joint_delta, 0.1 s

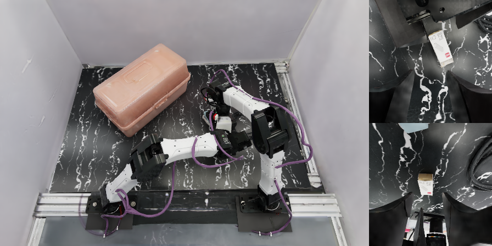R joints 26 117 89 -68 -2 4, 298 -154 56, -8 -1 -100, 38 -93 -2, 51. L joints -71 128 107 -50 -33 -65, 223 -138 61, 61 -7 -79, -1 -100 8, 54. Camera -167 12 953, 50 1 -87, 0 -100 0

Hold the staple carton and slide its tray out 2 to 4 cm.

R505502516475506509499 L492530550469498493501
